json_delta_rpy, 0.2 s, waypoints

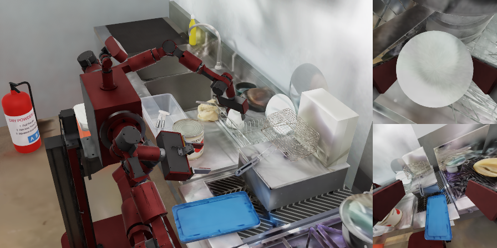R 184 -500 437, 93 -2 -37, -15 -94 -32, 92. L 677 142 101, 34 18 -92, 47 -88 0, 88. Camera -265 -1450 1291, 31 76 -56, 92 -38 0

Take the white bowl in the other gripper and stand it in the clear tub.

{"right": {"position": {"x": -0.2, "y": 0.2, "z": -0.4}, "rotation": {"roll": 0.1, "pitch": 0.1, "yaw": 0.0}}, "left": {"position": {"x": -0.1, "y": 0.0, "z": 2.2}, "rotation": {"roll": 0.1, "pitch": -0.1, "yaw": -0.1}, "grip": 0.51}}
